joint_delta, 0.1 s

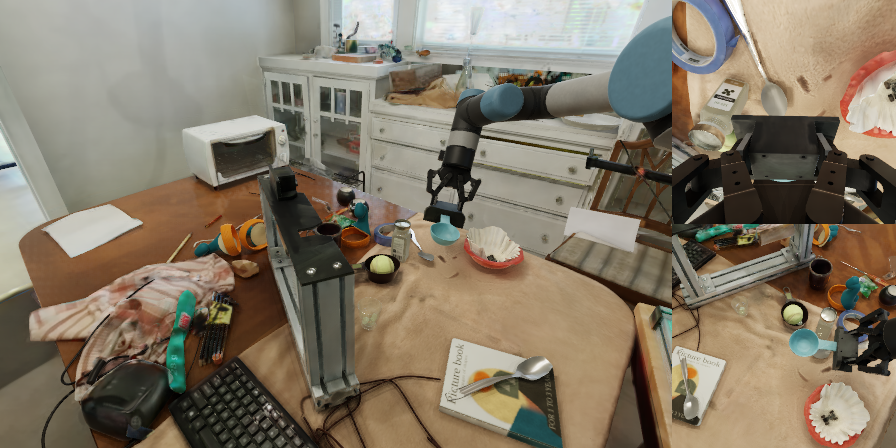R joints -212 -43 61 -83 -71 19, 690 -175 145, -16 49 -86, -84 -53 -14, 51. Camera 295 576 579, 63 -58 -51, -68 -73 -2

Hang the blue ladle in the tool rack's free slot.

R503497507490509481460
